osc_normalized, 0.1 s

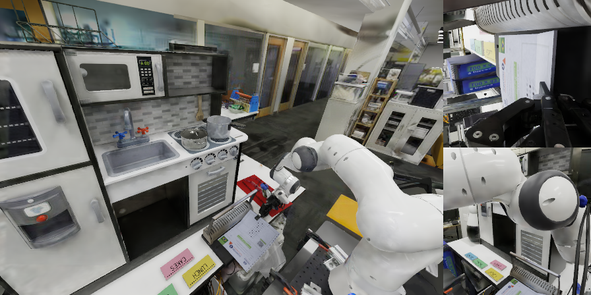R 465 -127 57, 5 90 -43, -1 -43 -90, 2. Camera 79 524 907, 66 -58 -48, -63 -77 6

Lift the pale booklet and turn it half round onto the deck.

[-0.004, -0.001, -0.001, 0.000, 0.000, 0.000, 0.99]
